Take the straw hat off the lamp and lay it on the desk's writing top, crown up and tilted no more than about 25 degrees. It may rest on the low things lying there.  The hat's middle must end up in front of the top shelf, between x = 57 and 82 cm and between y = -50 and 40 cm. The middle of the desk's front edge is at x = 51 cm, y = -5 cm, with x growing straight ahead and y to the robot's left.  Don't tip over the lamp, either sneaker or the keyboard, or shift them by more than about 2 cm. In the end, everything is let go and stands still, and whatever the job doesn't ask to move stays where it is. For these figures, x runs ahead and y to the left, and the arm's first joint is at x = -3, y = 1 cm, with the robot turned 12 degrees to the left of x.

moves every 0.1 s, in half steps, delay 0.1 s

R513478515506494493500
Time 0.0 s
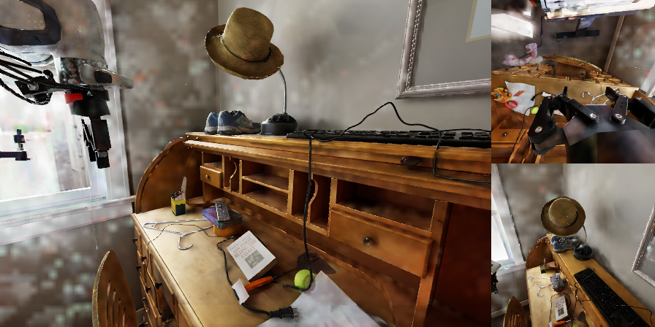C510 R416525363501600504429497570085e322440286

R525458531510486484500
R539430549517478473495
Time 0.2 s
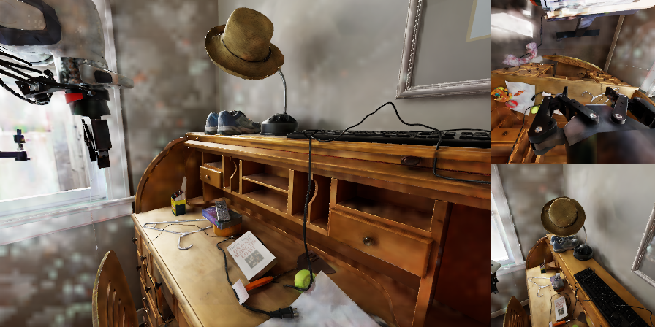C510 R417523364503600506428498569085e322440286

R549410559522472468495
R553398562523468464493
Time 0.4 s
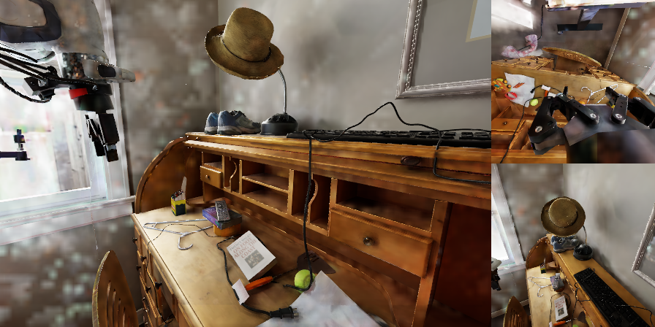C510 R419520368507599510425499566082e322441286

R555394561524466463500
R555394561524466463495
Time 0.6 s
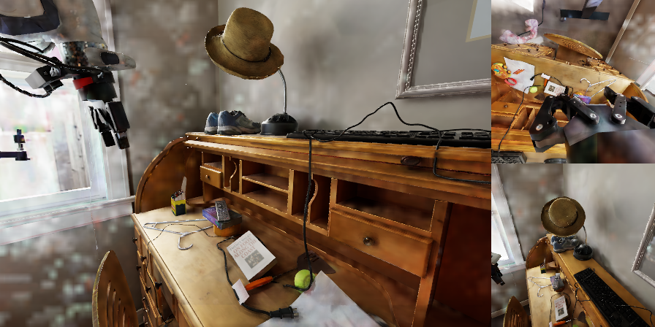C510 R424511374517597519419503558077e321441284

R555394561524466463500
R557396561524466463495
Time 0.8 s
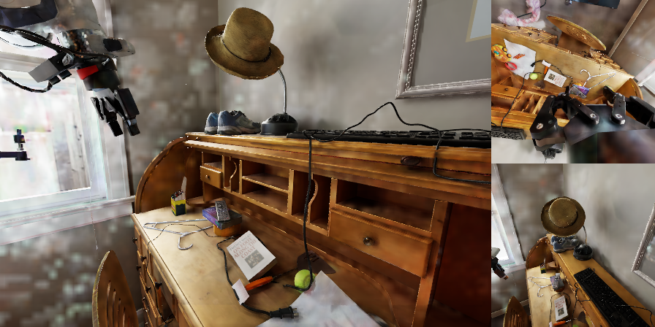C510 R427505378523594524416506554076e321441284

R557396561523466464500
R557398563525466465495
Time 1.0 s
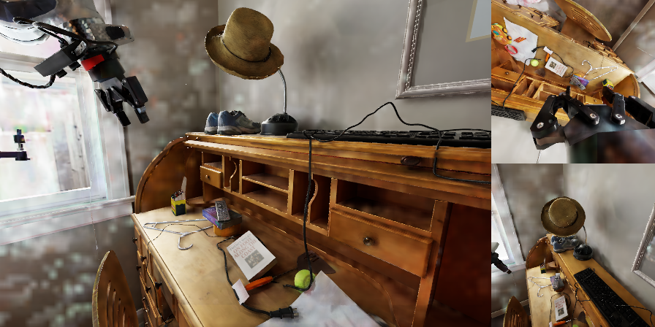C510 R432496384531589534412513546072e322441282

R558398566525466465500
R559398568525466465495
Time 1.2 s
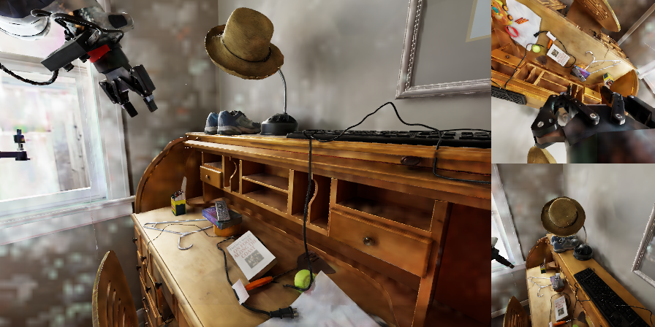C510 R436489388536583542410519540069e324441282

R561398571525466465500
R562398573525466465494
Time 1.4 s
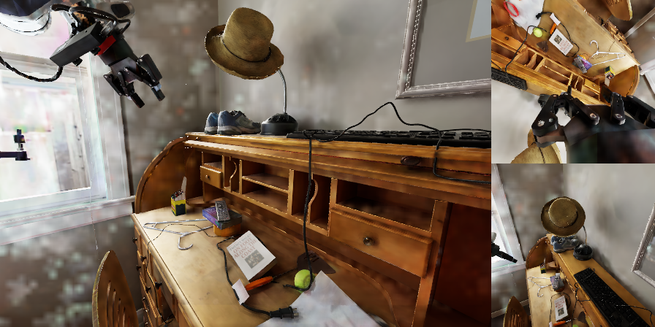C510 R438483392539579548409523535068e325441281

R562400573523468464500
R564400573523468464495
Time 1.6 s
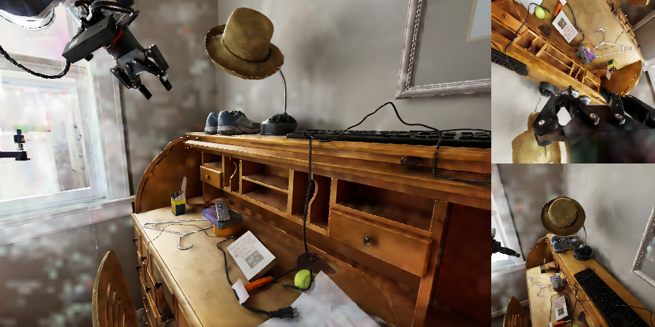C510 R442476396541572556409529530065e329441281

R564398573524468463500
R566396574524468463495
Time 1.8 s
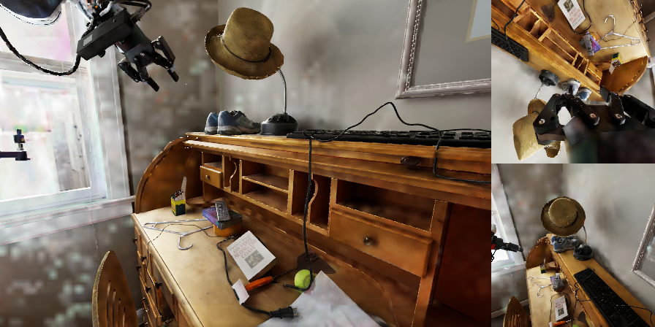C510 R447467403543562566410537524061e334441282

R566396574524468463500
R566394574524468463495
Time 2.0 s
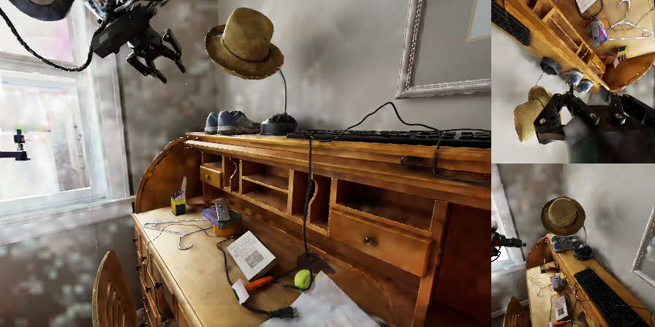C510 R450462407542556571411542520059e337441283

R564394573522468460500
R564392573522468460495
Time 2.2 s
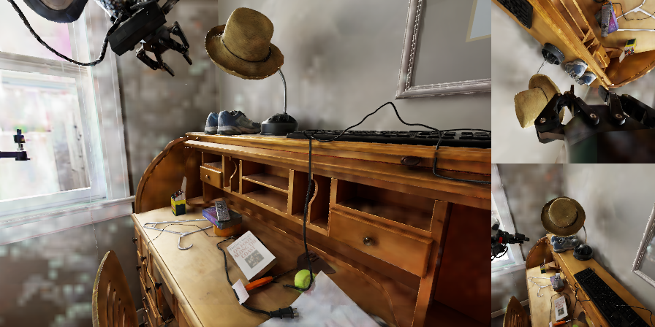C510 R454455412541548578414548516057e343441284

R564390573522470460500
R558400566521474464500
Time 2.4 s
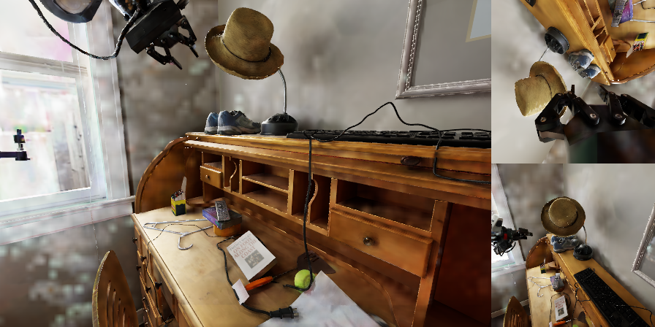C510 R458449417538539584417554512054e349441286

R550408556518478467500
R534434537512486476500
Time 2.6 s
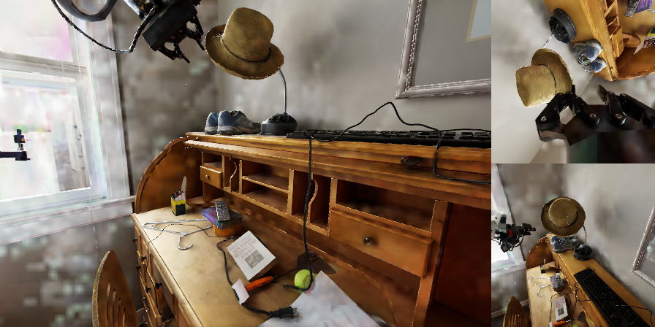C510 R461442421535532588421560510053e355442288

R521454522508492483500
R512472509504496491500
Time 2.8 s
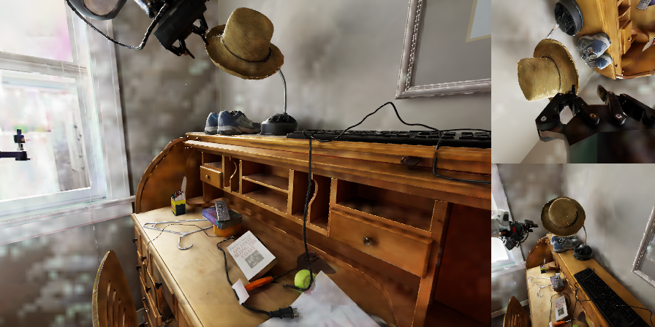C510 R464438424533527590424564509053e359443290

R509480504501498494500
R508486502
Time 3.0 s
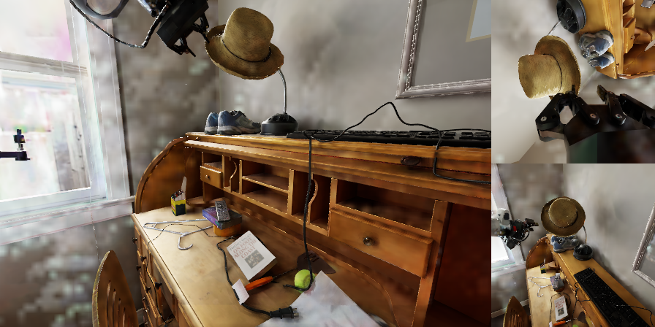C510 R464437425533526591425565509053e360443291

R508488502
R506492501
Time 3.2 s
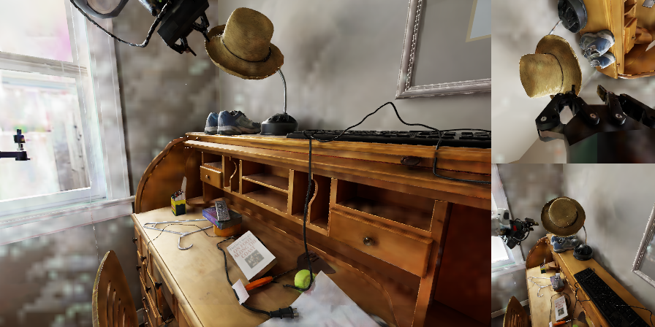C510 R465436425533525591425566509053e360443291

R503496503
hold
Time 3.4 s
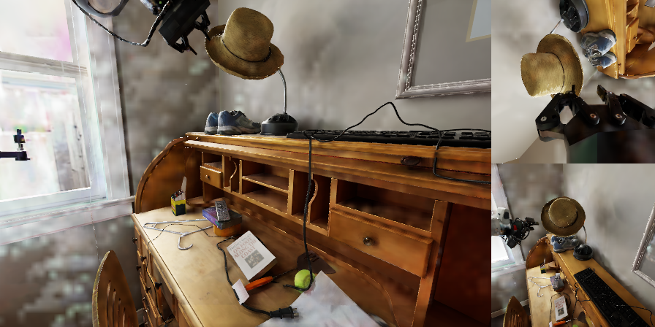C510 R465435425533525591426566509053e360443291

hold
hold
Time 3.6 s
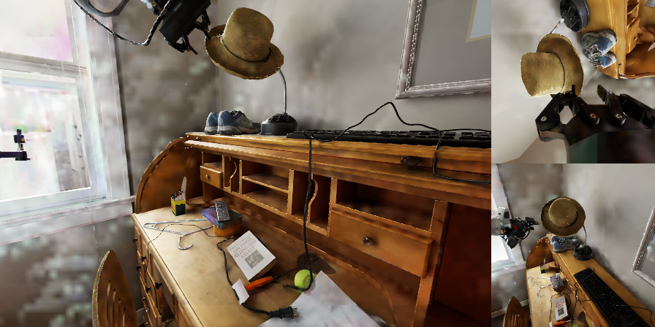C510 R465435425533525591426567509053e360443292

hold
hold
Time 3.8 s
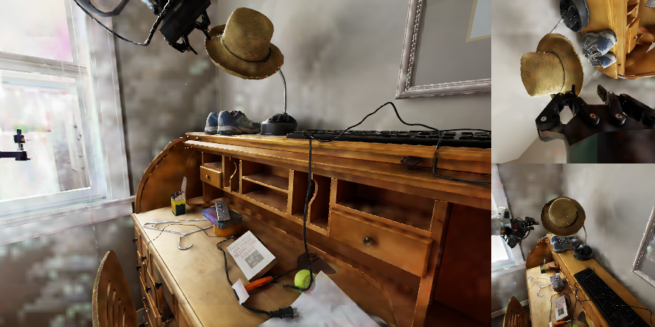C510 R465435425533525591426567508053e360443292

hold
R506506526502502500495
R512512552502502500495
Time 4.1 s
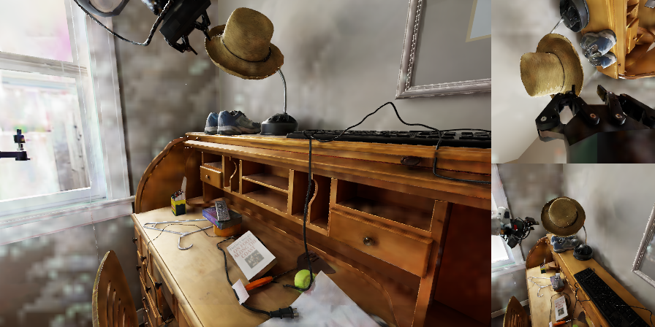C510 R465436425533525591425566508052e360443293

R513512557
R516510562502506499496
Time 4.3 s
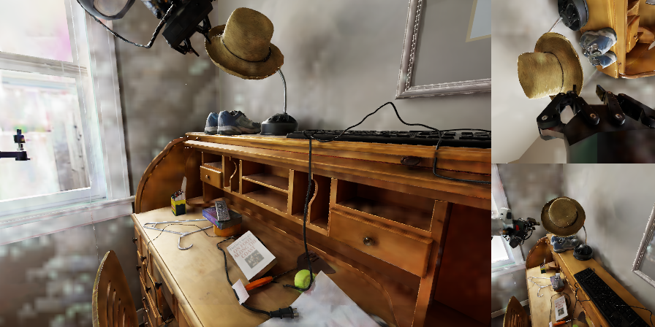C510 R466437430531525592425565508048e361443296

R518504554503508497500
R522502546503508497500
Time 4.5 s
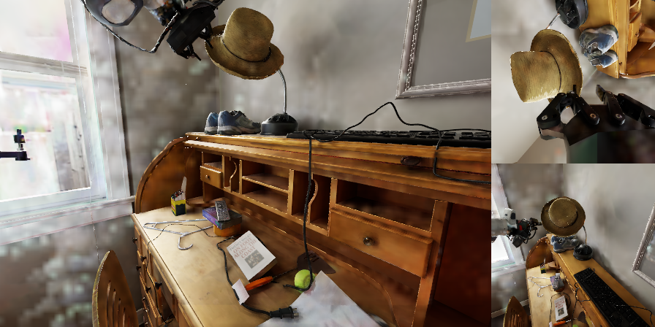C510 R466438433532525591425565508046e362443299

R520502536501506496500
R520502528501506496494
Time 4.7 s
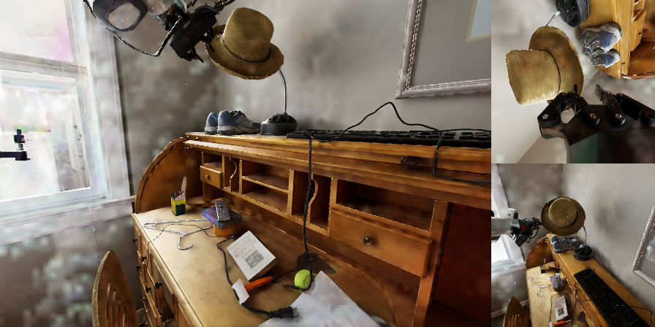C510 R467439437533525591425565509044e363443302

R518502521502504499494
R516502518
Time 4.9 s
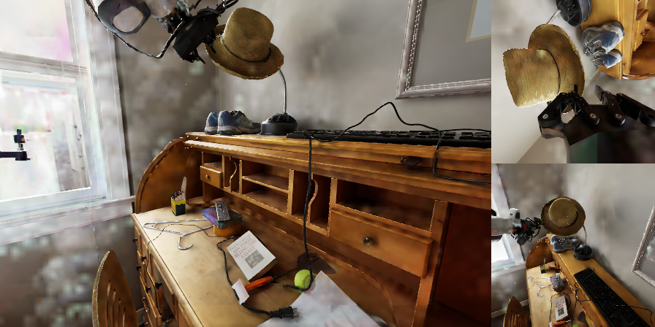C510 R468439439533525591425566509040e364443304

R514504518
R514506518
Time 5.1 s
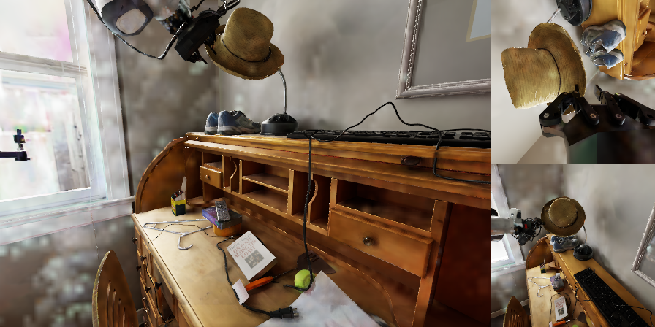C510 R469439441533525591425566509038e365444306

R514506518
R513506515
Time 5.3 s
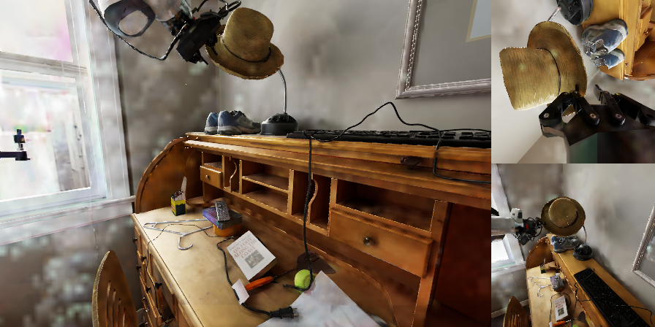C510 R469439442533525591426566509038e365444307

R512506509
R509506504
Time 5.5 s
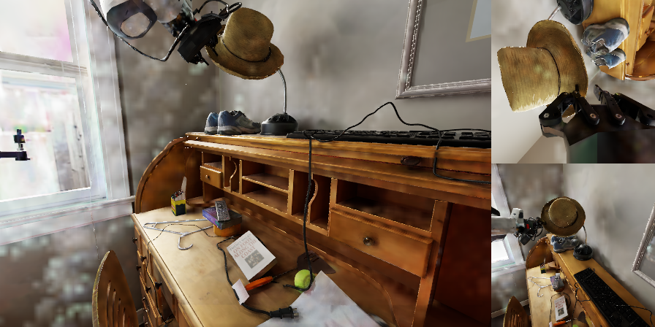C510 R469439443533524591426566509038e366444308

R510506502
R508506500
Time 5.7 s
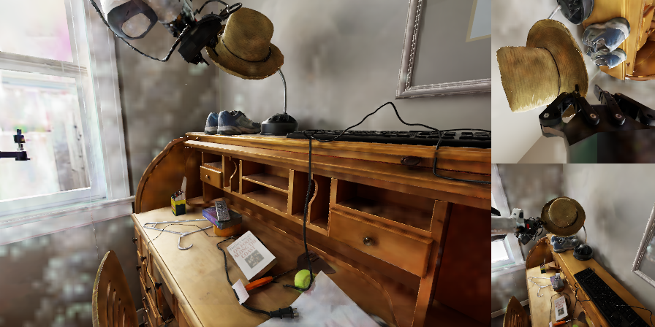C510 R470439444533524591426566509038e366444308

R508506500
R506506501
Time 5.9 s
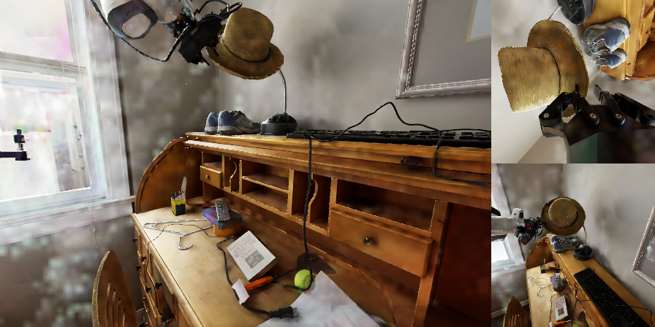C510 R470439443534524591426567510038e366444308

R504508501
R501508502
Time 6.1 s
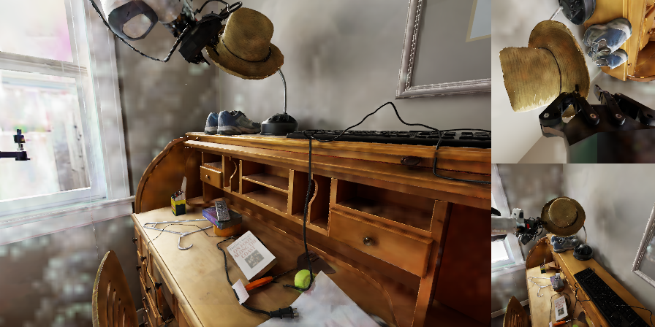C510 R471439443534524591426567511038e367445308

R500508500
R500504500
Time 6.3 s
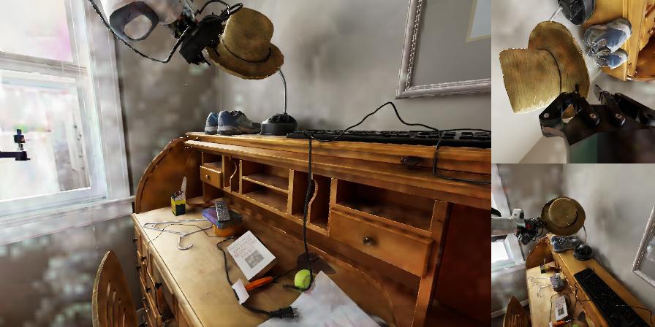C510 R471440444534524591426566511038e368445308

R498502500
hold
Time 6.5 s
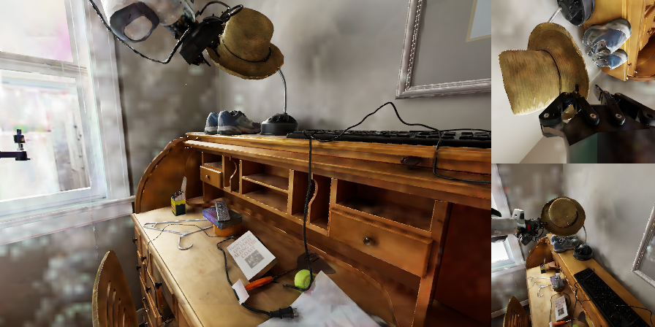C510 R471440443534524591426566511038e368445308

hold
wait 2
R498500500498500500462
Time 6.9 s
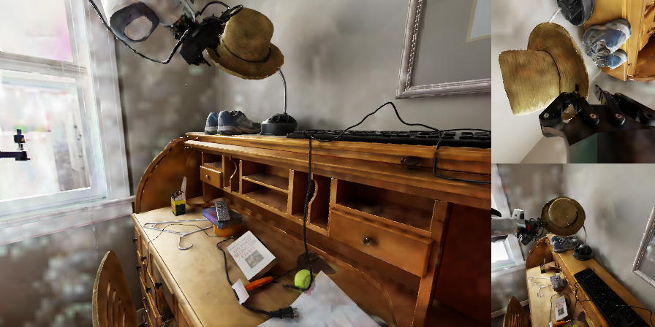C510 R471440444534524591425566511038e368445308

R498500500498500500462
R498500500498502500465
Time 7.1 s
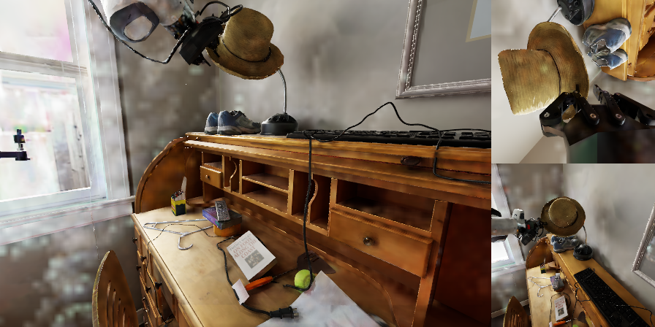C510 R471440444534524591426566511026e368445308

R500500500498502500475
R500500498498502500484
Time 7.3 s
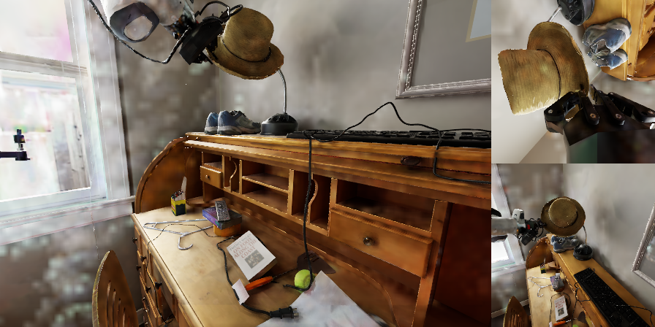C510 R471440444534524591426566511011e368445308

R500500498498500500494
hold
